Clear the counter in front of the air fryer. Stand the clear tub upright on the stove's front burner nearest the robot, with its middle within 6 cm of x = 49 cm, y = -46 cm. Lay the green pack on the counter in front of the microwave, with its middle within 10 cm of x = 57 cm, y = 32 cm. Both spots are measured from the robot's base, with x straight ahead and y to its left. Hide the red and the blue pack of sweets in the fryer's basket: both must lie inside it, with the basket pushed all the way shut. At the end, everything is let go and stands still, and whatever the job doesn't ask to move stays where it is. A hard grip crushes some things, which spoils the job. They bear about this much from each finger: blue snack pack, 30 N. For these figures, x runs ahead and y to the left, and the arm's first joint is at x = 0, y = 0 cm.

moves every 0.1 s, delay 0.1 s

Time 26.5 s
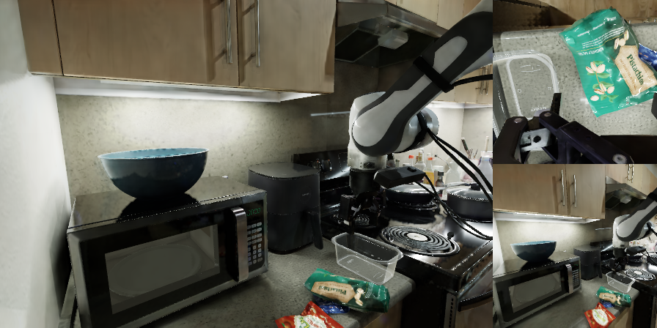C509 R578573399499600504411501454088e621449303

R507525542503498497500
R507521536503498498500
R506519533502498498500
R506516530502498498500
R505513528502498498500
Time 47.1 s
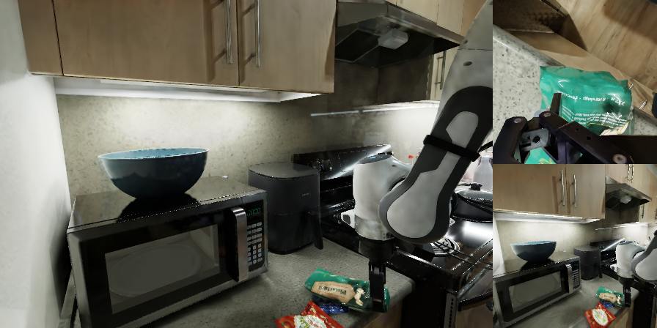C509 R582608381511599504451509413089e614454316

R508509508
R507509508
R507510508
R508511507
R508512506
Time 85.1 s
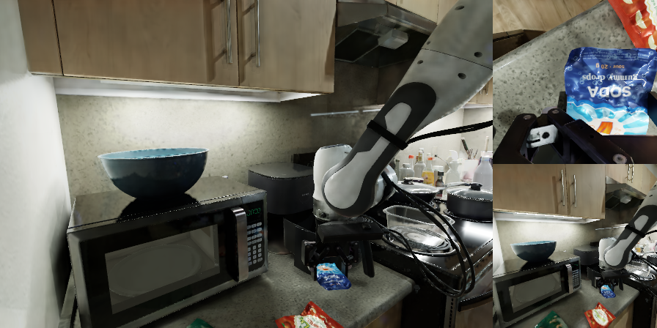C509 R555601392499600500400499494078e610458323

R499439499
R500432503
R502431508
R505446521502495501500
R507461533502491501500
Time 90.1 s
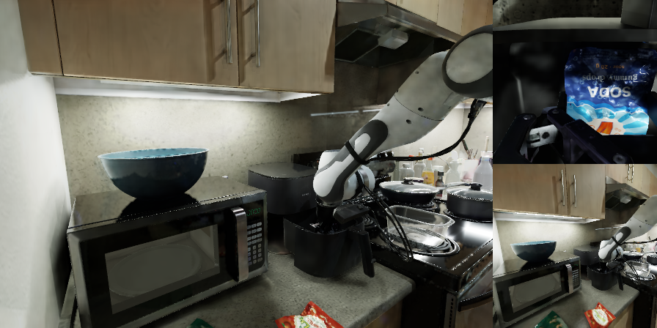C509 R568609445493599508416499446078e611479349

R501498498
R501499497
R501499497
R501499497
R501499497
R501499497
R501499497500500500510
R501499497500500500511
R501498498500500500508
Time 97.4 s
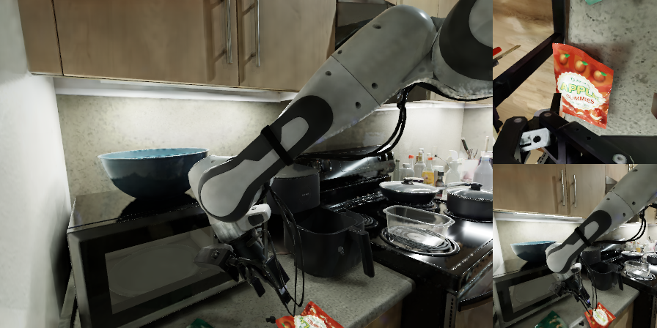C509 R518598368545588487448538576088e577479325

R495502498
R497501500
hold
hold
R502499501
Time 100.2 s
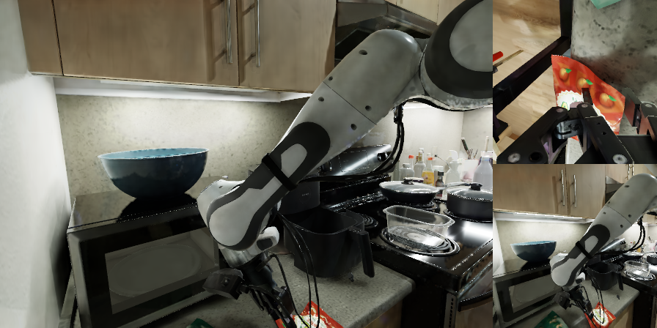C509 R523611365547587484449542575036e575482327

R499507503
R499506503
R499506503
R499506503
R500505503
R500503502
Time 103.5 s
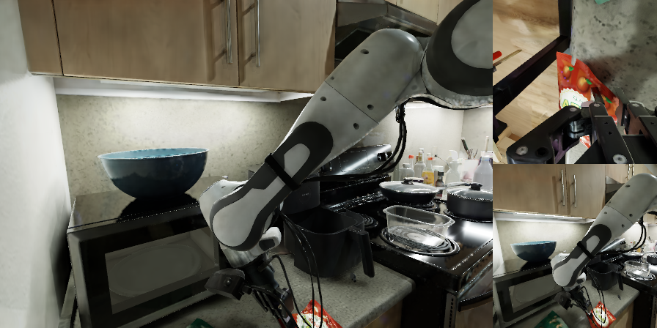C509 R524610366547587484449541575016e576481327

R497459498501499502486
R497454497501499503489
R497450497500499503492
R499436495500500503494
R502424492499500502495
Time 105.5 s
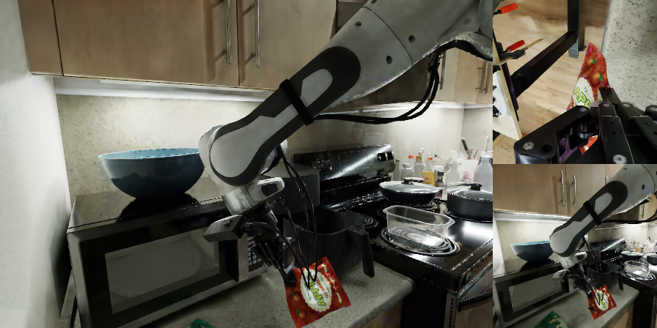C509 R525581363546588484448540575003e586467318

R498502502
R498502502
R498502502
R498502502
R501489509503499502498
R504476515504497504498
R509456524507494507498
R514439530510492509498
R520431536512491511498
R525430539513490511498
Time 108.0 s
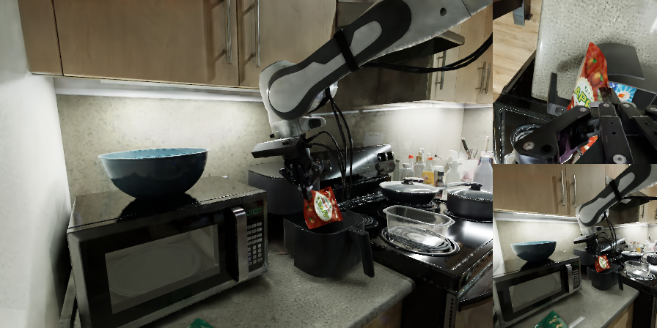C509 R545550409527596508430514570003e603456316

R511500542503497500498
R514500543503497500498
R516500544503497500498
R518499547503497500498
R524500548503497500498
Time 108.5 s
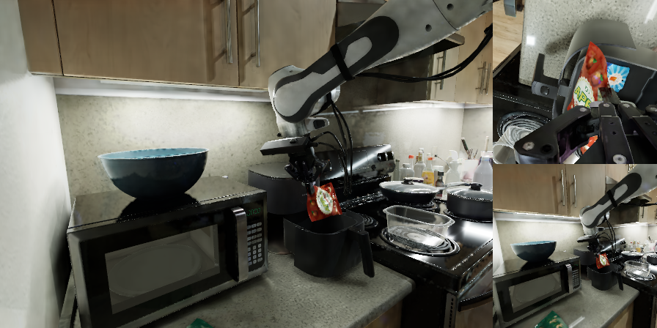C509 R551550422526596510429512569003e603459321

R528502547502498500498
R526503540
R521515533
R515526527
R507538518
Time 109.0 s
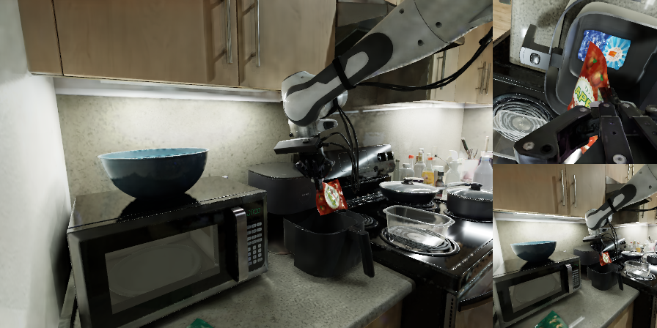C509 R562552435526596511429511569003e603462327

R501545511
R498548505
R498548502
R498544501
R499538501
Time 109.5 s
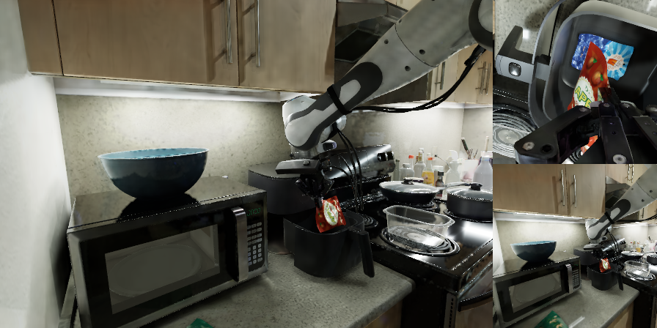C509 R562567438525596510427512568003e601466331

R499531501
R500520501
R500516501
R500513501
R500513501
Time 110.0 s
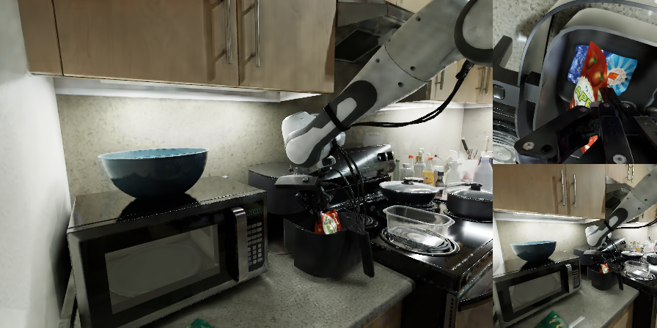C509 R561579438525596510427512568003e599470334

R500513501
R500513501
R500512501
R500511501
R500511501
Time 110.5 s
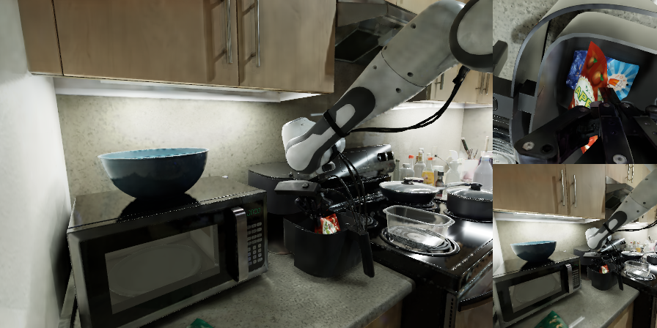C509 R561583437525596510427512568003e598471335

R500508501
R501505501
R501503502
R501501502
R501501502
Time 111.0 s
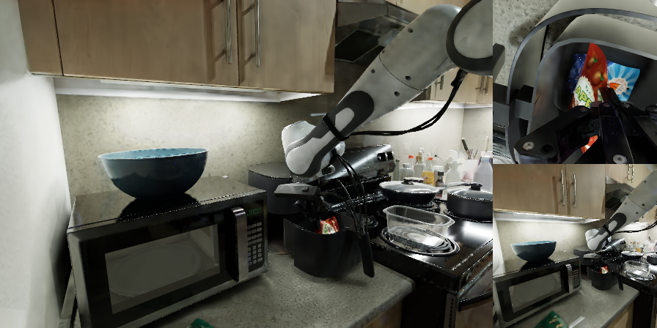C509 R561585437525596510427512568003e598471336

R501501502
hold
hold
hold
hold
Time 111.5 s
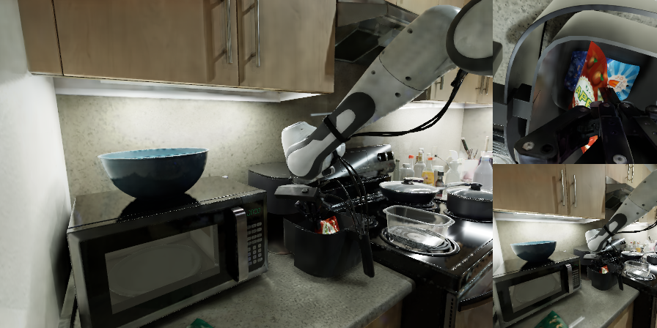C509 R561585438526596512428511568003e598471336

hold
hold
R500499499500500500540
R500499499500500500540
R501499499500500500539
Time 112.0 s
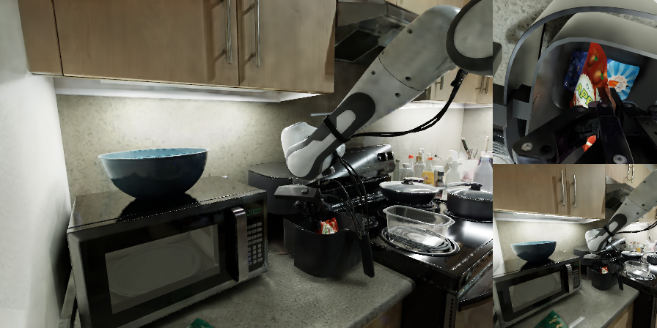C509 R561586438526596512428511568011e598471336

R501499499500500500529
R501499499500500500519
R501499499500500500509
R502484498
R502469497
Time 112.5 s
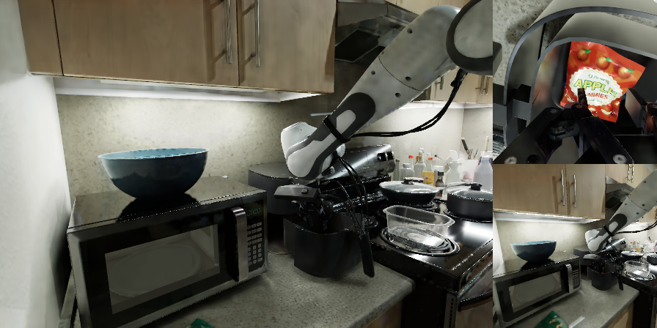C509 R561585438526596512428511568044e598471335

R508453493499498500500
R515443488498495500500
R517453485496487501500
R518468485494480503500
R518482484493476504500
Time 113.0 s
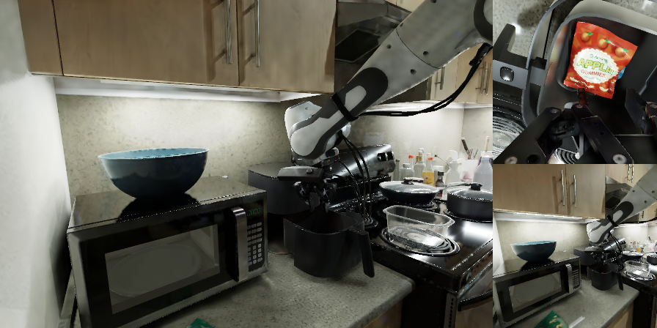C509 R563569437524596515423509564044e602465330

R516491485493474505500
R513495486493473506500
R512495486493472507500
R512495487493472508500
R513494487494472508500
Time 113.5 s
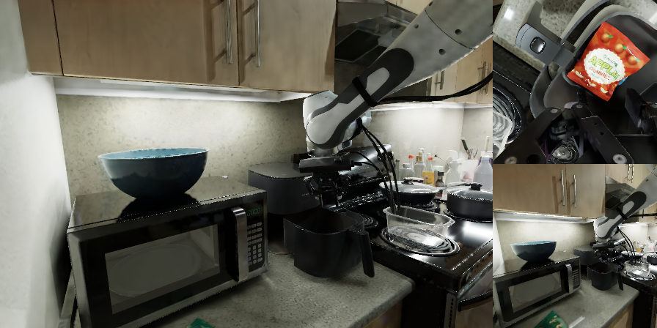C509 R569565434515598515407509535044e609459324

R513493488495474507500
R511494489495476507500
R508495490496480506500
R503496493497486505500
R502497494497488505500
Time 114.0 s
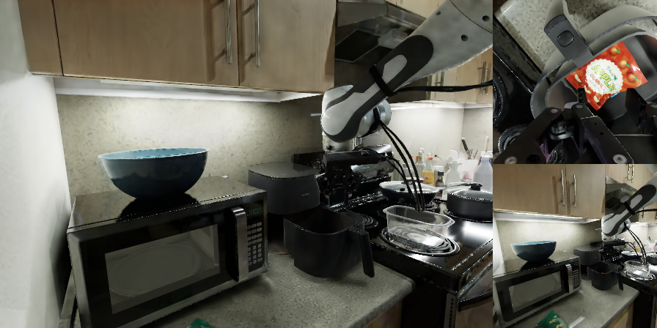C509 R575563430506599512400505507044e615455320

R502497495497487505500
R503497495497486505500
R505496496497486506500
R503497497498490505500
R501497499499493504500
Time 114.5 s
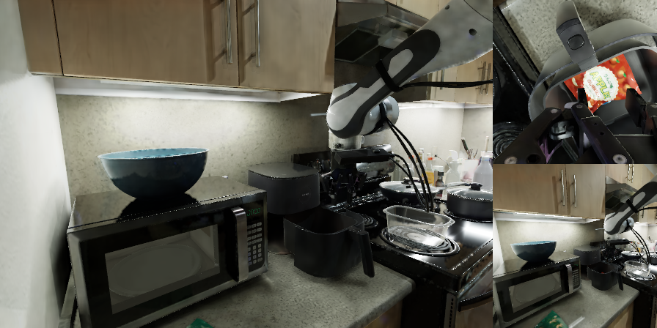C509 R576562428502599510400503493044e616454318

R498498499499496503500
R496499500499497503500
R496499501499498503500
R497499501499498503500
R498499502499499503500
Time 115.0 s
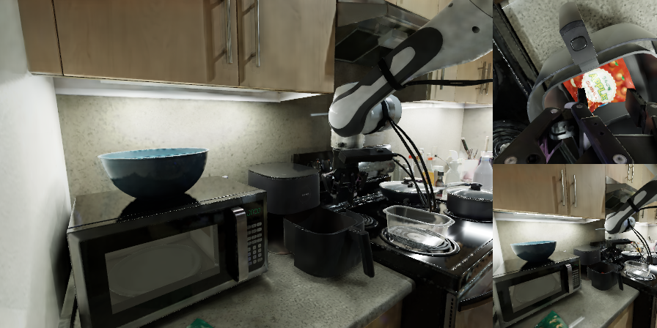C509 R577562427500600509401502488044e617454317

R499499502
R499499502
R498499502
R498499501
R498499501
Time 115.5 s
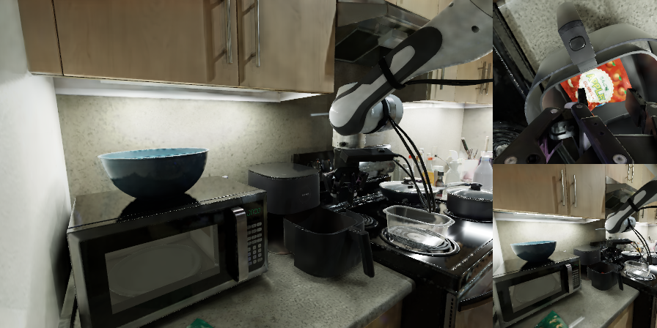C509 R577562427498600508401499487044e617454317

hold
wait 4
R509505490501495500494
R517509479502490500494
R525513468503485501487
R530514460504483501491
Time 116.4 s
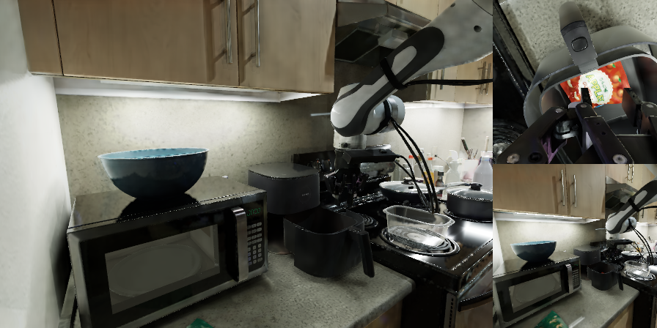C509 R577562427497600509401499483038e617453317

R531512458504483501493
R531511455504483502491
R531511454505482502491
R530511457505483502493
R527520462505485501495
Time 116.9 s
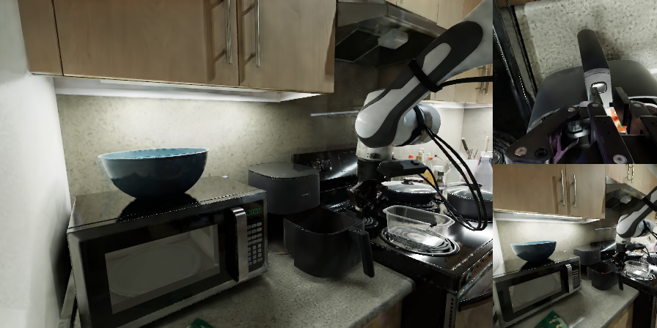C509 R588569414493599511408498460020e622449307

R524528466504486501495
R518529473503489501500
R510534485502493501500
R502538497502496500500
R497540505502497500500
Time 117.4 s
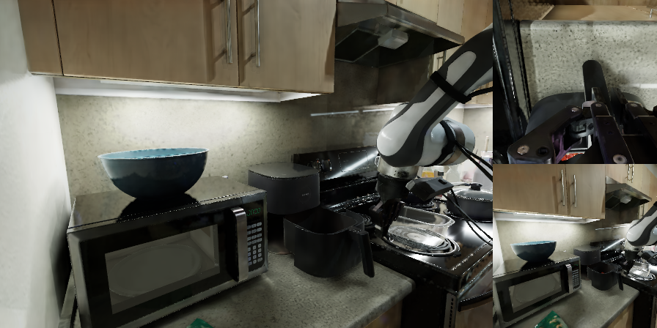C509 R594578404490599513415498448015e624448303

R488533519
R480523529
R478513532
R474506538
R472505540
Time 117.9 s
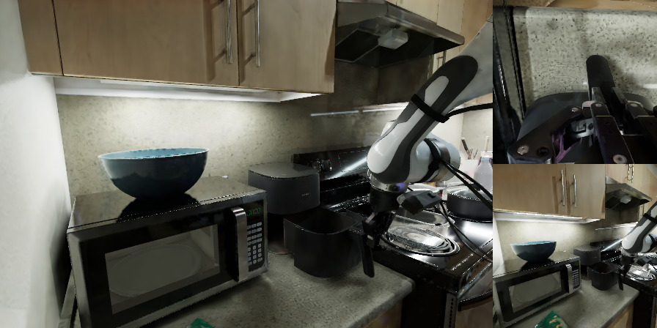C509 R591587410489598514416499446015e621451313

R474504537
R471504540
R469504543
R472504539
R470504542
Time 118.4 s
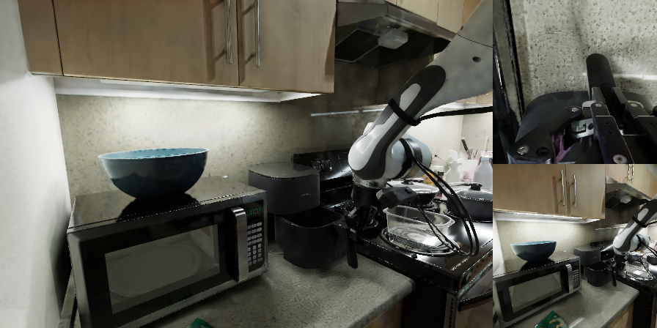C509 R584587422488598515416498445015e617455321

R469504544
R472504539
R471505542
R471505542
R474505538
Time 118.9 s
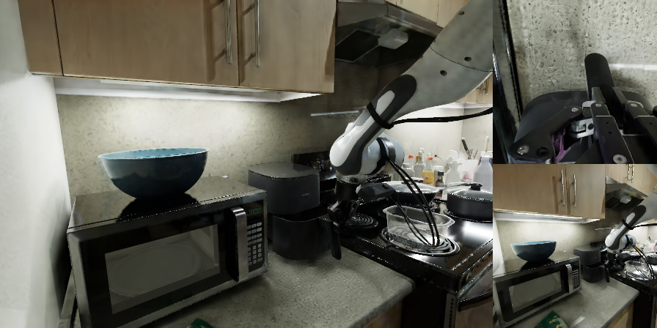C509 R575586434488598514416497446015e613461330

R476505535
R479505531
R484505524
R485506521
R487506519500501497500
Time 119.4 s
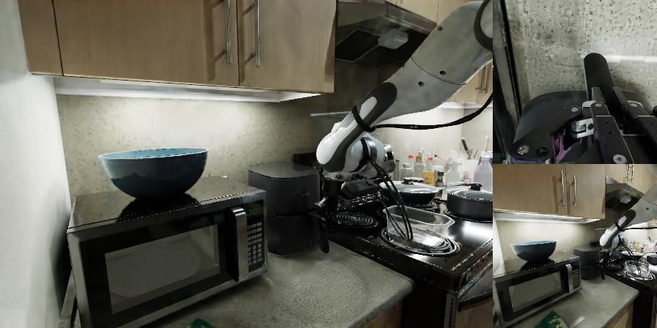C509 R569586444487598514416497446015e610466336

R488506517500501497500
R490506514500501497500
R491506513
R492506513500500497500
R491506513500500497500
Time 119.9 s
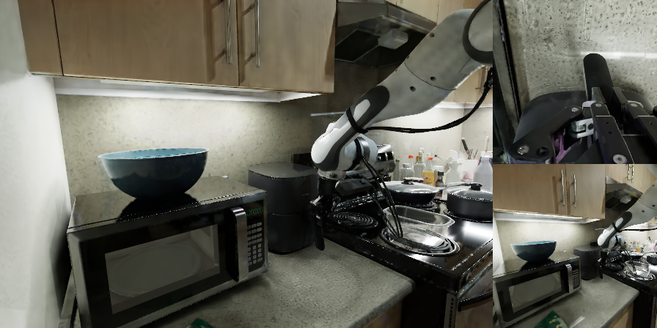C509 R567586448487598514416496446015e609469339

R491506514500500497500
R492506513501500497500
R493506511501501497500
R493506511502501497500
R493506511502501497500
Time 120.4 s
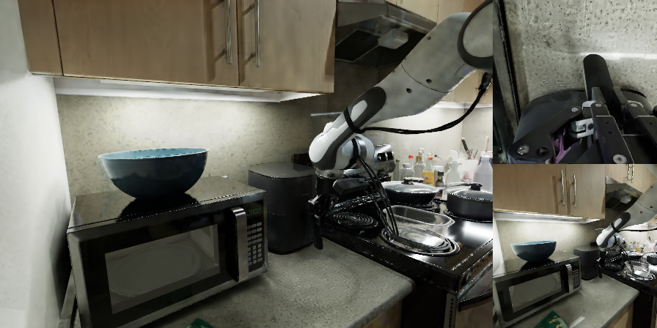C509 R566586449487598513416496446015e608470340

R493506511502500498500
R493506511
R493506511
R493506511
R493506511
R493506511
R493506511
R493506511
R493506511
R493506511
R499501502
R504496493
R513483482504500499514
R521471470505500500514
R527456463507500502540
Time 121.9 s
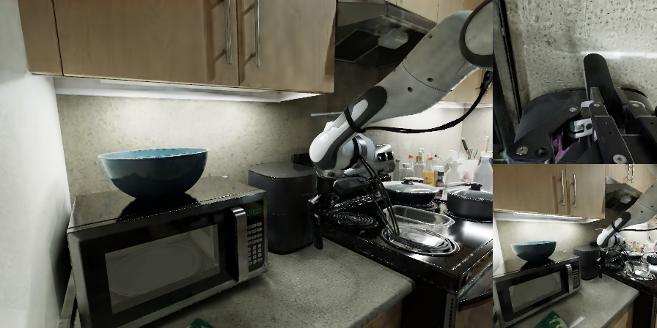C509 R566585449487598513416497446017e609470339

R531446460509500504531
R531440459511500505540
R530440457511499506540
R521459464508499504540
R513478472505499502532
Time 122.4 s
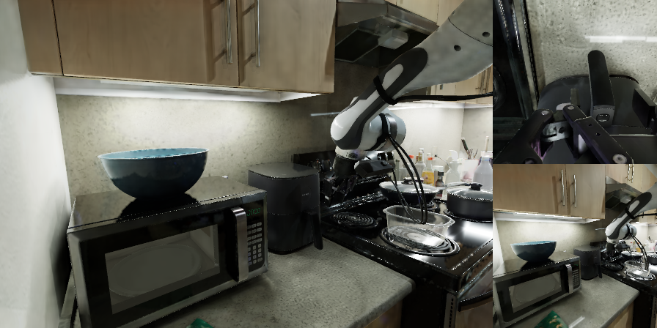C509 R575565440482595526415498447062e616456322

R506495481502499501522
R502504488501499500513
R502506493
R502504495
R501502497
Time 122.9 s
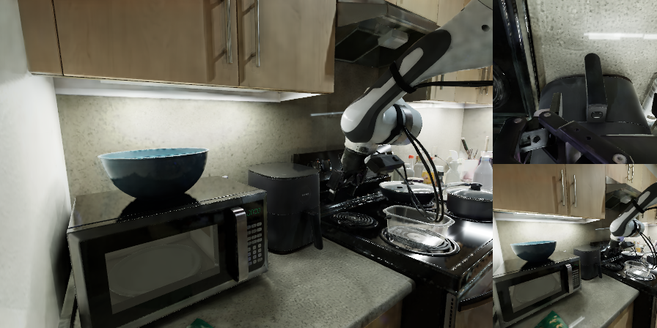C509 R577561435481594528415498447089e619452314

R501499498
R501498498
R501497499
R500498499
hold
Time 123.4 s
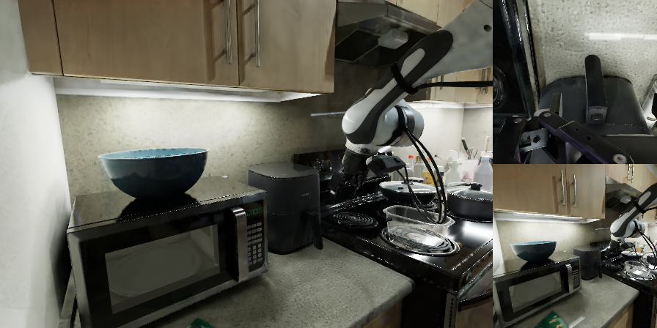C509 R578561434481594528416499446089e619452314

hold
hold
hold
hold
hold
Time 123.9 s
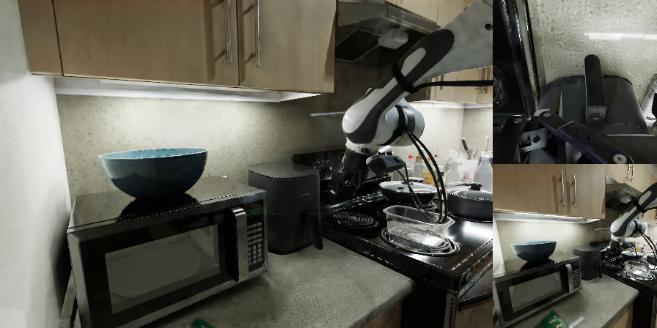C509 R578561434481594528416499446089e620452314

hold
hold
hold
hold
hold
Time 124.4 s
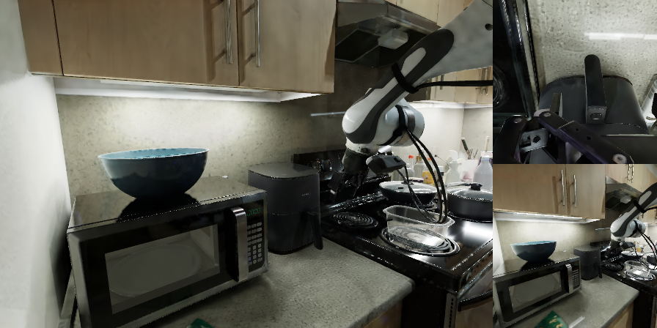C509 R578561434481594528416499446089e620452314

hold
hold
hold
hold
hold
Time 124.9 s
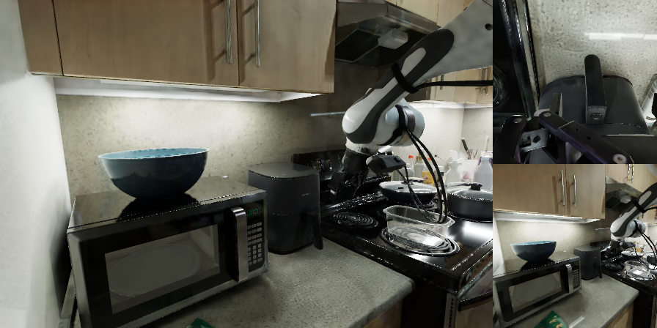C509 R578561434481594528416499446089e620452314

done
